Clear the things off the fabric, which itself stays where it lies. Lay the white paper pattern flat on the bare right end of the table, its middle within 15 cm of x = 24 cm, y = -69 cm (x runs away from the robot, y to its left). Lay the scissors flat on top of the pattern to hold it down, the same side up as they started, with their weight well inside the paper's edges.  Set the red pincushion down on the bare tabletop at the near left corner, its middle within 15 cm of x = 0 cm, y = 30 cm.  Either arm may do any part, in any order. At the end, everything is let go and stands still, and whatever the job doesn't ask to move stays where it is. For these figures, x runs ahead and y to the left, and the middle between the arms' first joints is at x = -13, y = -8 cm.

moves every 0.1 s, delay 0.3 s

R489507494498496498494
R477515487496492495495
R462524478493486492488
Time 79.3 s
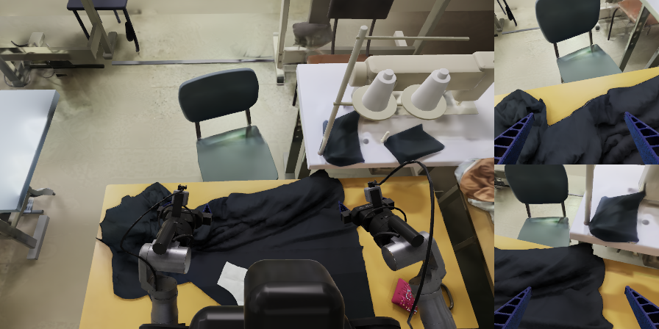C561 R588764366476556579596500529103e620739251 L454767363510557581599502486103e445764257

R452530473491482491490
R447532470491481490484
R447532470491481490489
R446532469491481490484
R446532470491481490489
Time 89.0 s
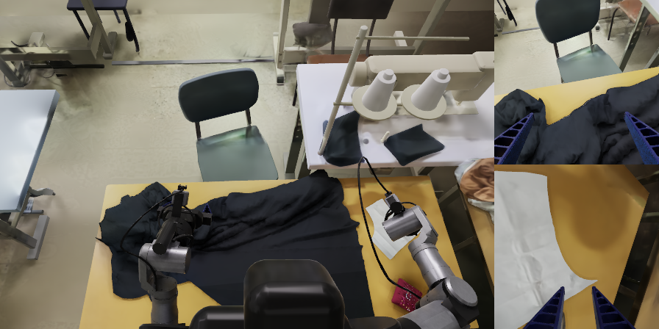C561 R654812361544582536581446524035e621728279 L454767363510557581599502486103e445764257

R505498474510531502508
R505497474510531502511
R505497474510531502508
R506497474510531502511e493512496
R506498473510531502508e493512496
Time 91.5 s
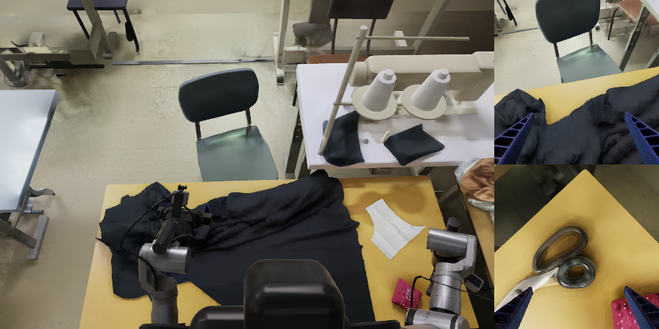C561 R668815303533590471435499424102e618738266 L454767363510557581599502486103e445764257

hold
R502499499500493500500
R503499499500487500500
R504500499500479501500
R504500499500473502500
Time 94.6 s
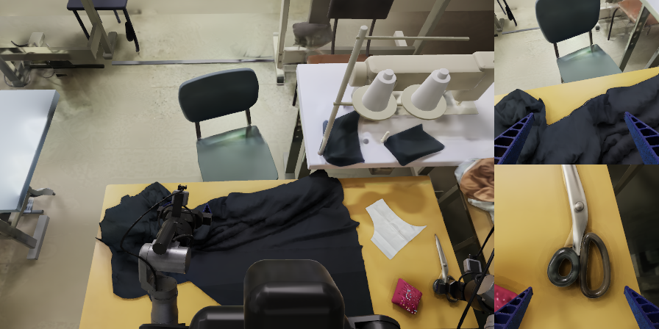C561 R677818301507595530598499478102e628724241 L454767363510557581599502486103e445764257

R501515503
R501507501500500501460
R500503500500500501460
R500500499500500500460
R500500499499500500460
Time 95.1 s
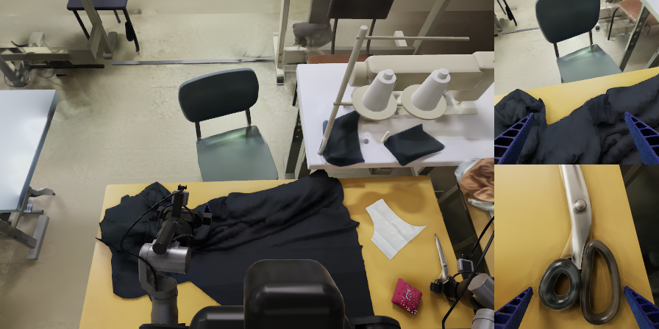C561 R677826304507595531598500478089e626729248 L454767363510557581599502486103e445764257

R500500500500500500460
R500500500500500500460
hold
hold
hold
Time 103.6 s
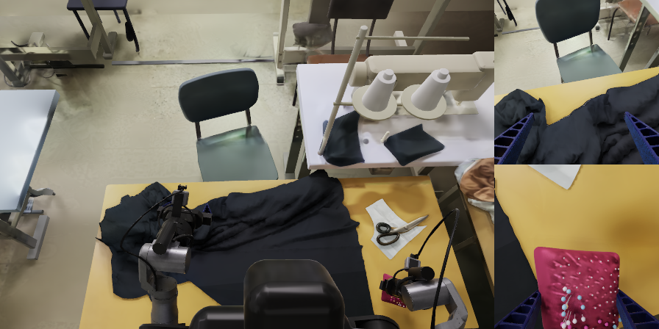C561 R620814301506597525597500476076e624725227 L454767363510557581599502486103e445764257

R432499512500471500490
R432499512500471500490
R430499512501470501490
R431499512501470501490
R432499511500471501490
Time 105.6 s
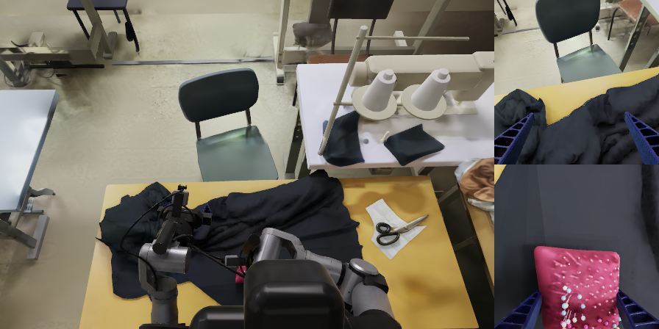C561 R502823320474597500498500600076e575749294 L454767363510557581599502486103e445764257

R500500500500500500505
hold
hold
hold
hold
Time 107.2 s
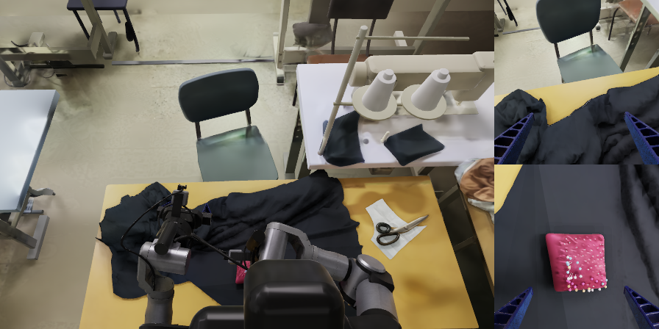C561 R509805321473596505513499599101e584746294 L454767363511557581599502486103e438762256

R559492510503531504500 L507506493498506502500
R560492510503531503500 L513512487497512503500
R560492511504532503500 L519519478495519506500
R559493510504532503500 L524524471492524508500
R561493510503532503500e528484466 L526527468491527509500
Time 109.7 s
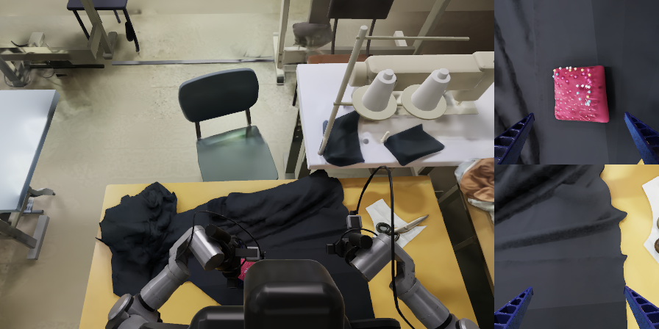C561 R585797335499591542600500501101e623734257 L497808319543590501501501400103e425754273

hold
hold
hold
hold
L502512499
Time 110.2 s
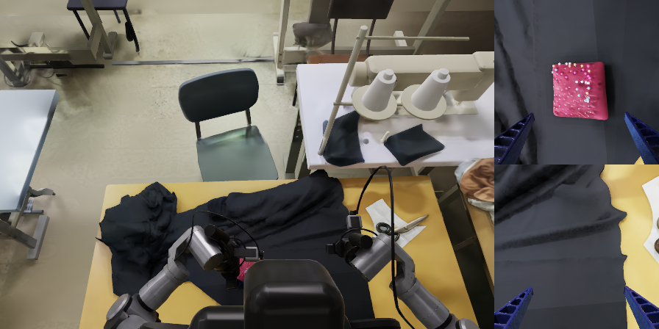C561 R585797335499591542600500501101e623734257 L496809319542591501502500400103e425754272

L505524498500501500500
L509530496
L512530498
L510525499
L508519499
L504509499500500501460
L502503499500500500460
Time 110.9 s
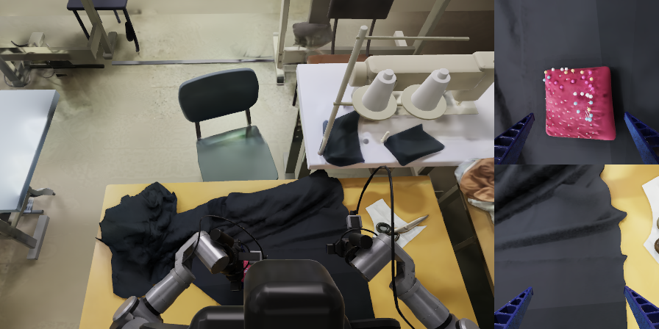C561 R585797335499591542600500501101e623734257 L500822319543591500501500400103e429756271

L501500500500500500460
L501500500500500500460
L500500500500500500460
L500500500500500500460
hold
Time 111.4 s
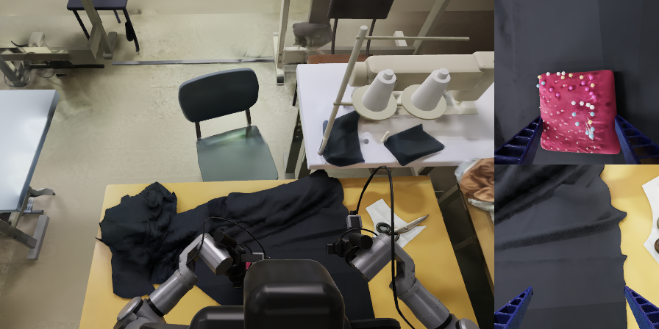C561 R585797335499591542600500501101e623734257 L501824319542591500502500400076e430757271

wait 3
L500485500
L500471500
L482467493502494499490
L461472483502486499490
L446488473500482500490
L443497472500481500490
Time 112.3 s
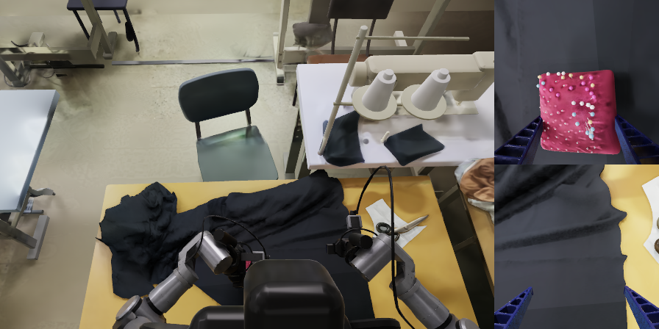C561 R585797335499591542600500501101e623734257 L499816318542591502506500400076e426755266

L440502470500479500490
L440502470501479500490
L440502469500479500490
L440502470499479500490
L440503470500479500490
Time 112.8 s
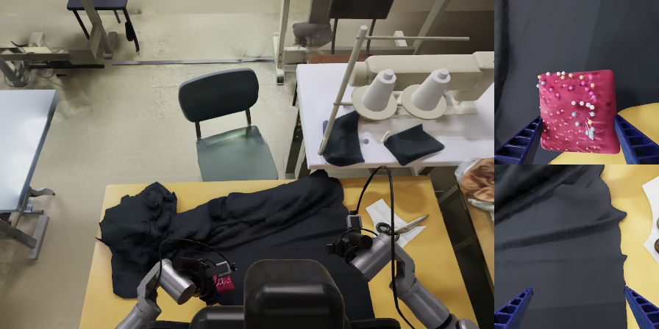C561 R585797335499591542600500501101e623734257 L469814303539591518540501409076e411744238

L439503470500480501490
L455516477499485501490
L471528486499491501490
L490525493500496499490
L498519497
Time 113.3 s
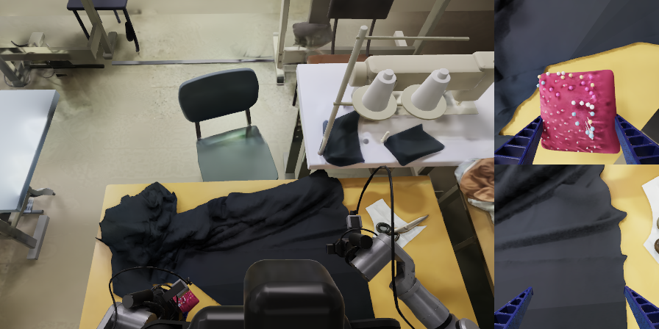C561 R585797335499591542600500501101e623734257 L440817289530591530569501428076e408728212

L502509500
L501503501
hold
hold
L501500501
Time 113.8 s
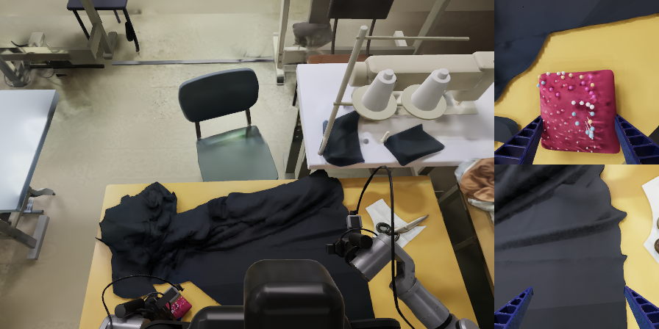C561 R585797335499591542600500501101e623734257 L437825287529591530572500430077e410729210

L501500501
L501500501
hold
L501499501500500500528
L500500500500500500528
L500500500500500500523
L500500500500500500505
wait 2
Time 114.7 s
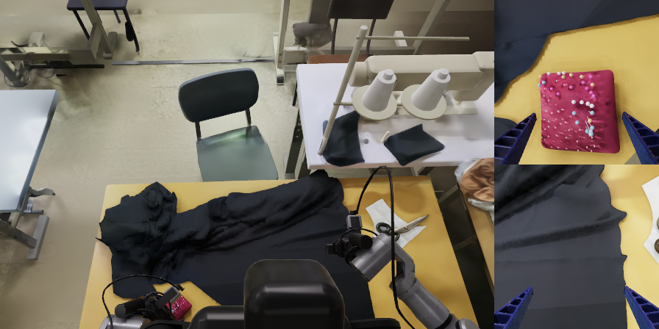C561 R585797335499591542600500501102e623734257 L438825287530590531572500430103e410728210

hold
L502486501
L503473503
L510459511
L516452517
L516460519
L513473516
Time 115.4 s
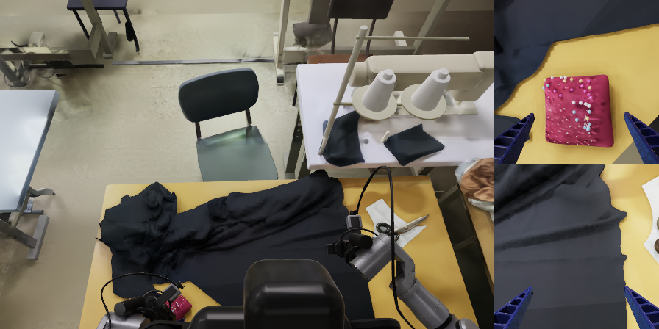C561 R585797335499591542600500501102e623734257 L440816289530591530572499431103e409727210

L507487508
L502495504
hold
hold
hold
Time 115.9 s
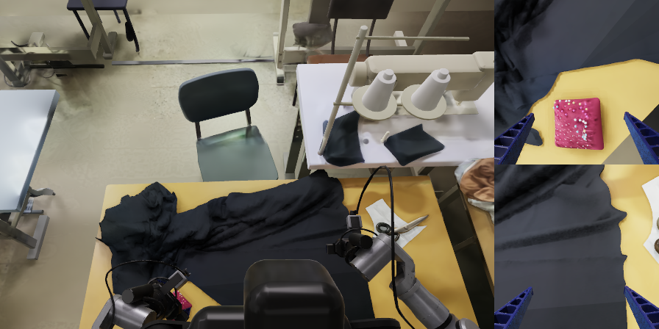C561 R585797335499591542600500501102e623734257 L445804294530590531572500430103e406726214

hold
hold
hold
hold
hold
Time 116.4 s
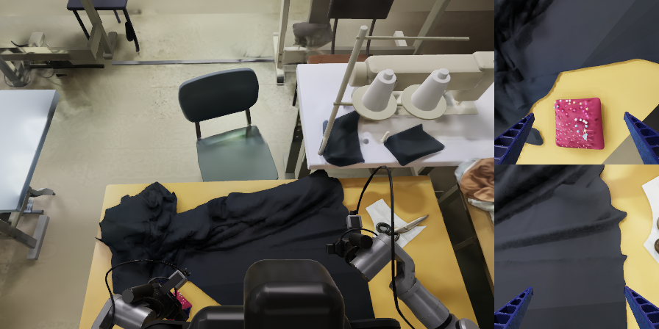C561 R585797335499591542600500501102e623734257 L445804295530590531572500430103e406726214

hold
hold
hold
hold
hold
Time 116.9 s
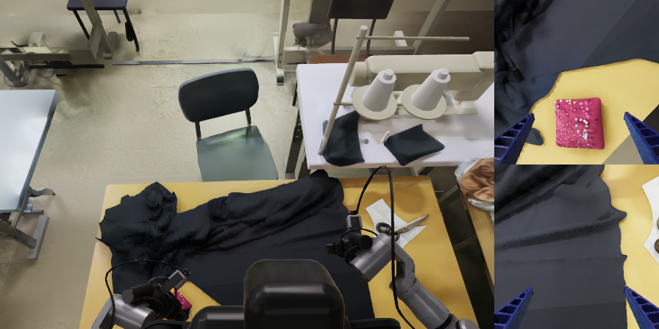C561 R585797335499591542600500501102e623734257 L445804295530590531572500430103e406726214

done
